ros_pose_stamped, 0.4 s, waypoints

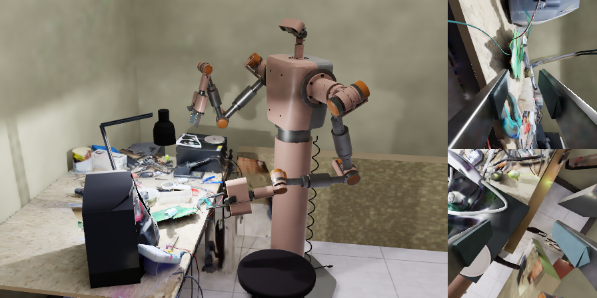R 370 -418 196, 28 1 -96, -2 -100 -2, 78. L 502 241 60, 95 -27 -16, 8 -28 96, 35. Camera 993 1736 861, -32 -88 -34, -94 35 0
right_pose: {position: {x: 0.3702, y: -0.4178, z: 0.1957}, orientation: {x: -0.990, y: 0.012, z: -0.142, w: 0.009}}
right_gripper: {position: 0.0780}
left_pose: {position: {x: 0.5019, y: 0.2408, z: 0.0598}, orientation: {x: 0.659, y: 0.379, z: 0.453, w: 0.465}}
left_gripper: {position: 0.0348}

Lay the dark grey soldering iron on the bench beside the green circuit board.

right_pose: {position: {x: 0.3701, y: -0.4178, z: 0.1956}, orientation: {x: -0.990, y: 0.012, z: -0.142, w: 0.009}}
left_pose: {position: {x: 0.4849, y: 0.1731, z: 0.1112}, orientation: {x: 0.783, y: 0.254, z: 0.423, w: 0.379}}
left_gripper: {position: 0.0416}
